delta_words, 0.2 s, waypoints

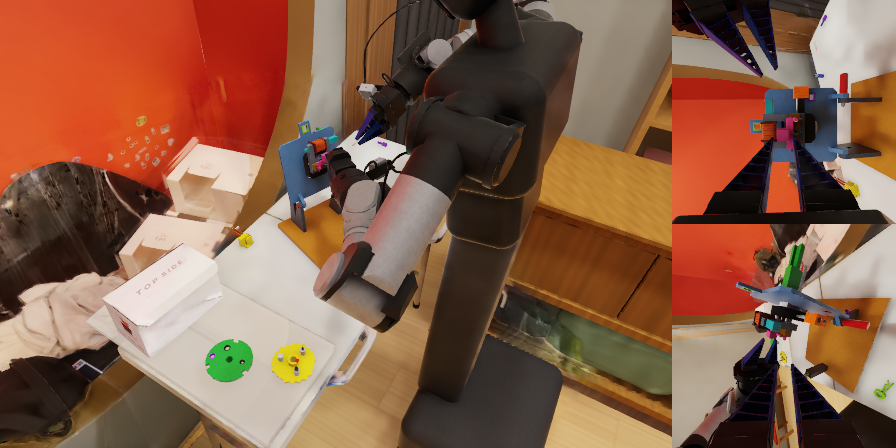R 61 672 1043, -72 50 -49, 36 86 35, 21. L -17 692 975, -25 22 94, 14 97 -19, 29. Camera 942, 0 68 73, 100 0 0

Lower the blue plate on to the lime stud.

R left 7 down 12 away 40 tipnear 13 cw 11 tipright 12 close 1 L down 5 near 19 tipnear 1 ccw 5 tipright 13 open 1
